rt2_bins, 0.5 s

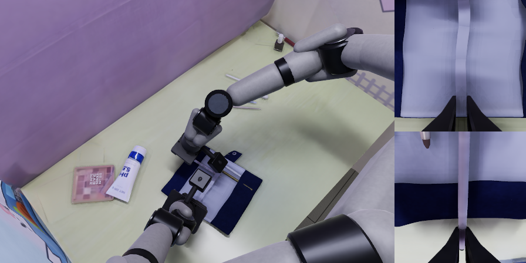R 430 10 22, 26 5 -96, -17 99 1, 5. L 301 107 24, 8 -50 -86, -99 -17 0, 10. Camera 103 303 889, 35 -37 -86, -72 -69 0

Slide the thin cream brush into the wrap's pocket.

0 86 121 127 128 128 128 255 128 128 128 128 128 128 255
